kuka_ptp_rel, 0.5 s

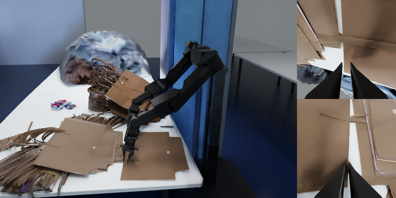R joints -45 -6 46 -32 12 44 12, 520 108 17, 23 59 -78, 97 -8 23, 9. L joints 57 -31 -76 28 -23 -48 -8, 552 479 32, 27 32 -91, -96 6 -27, 20. Camera 540 1791 884, -9 -94 -34, -100 9 0

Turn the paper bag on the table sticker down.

R: GRIP(0.0)
L: PTP_REL {A1 -0.29, A2 -5.03, A3 3.61, A4 11.73, A5 3.98, A6 -4.92, A7 -7.75}
L: GRIP(30.0)
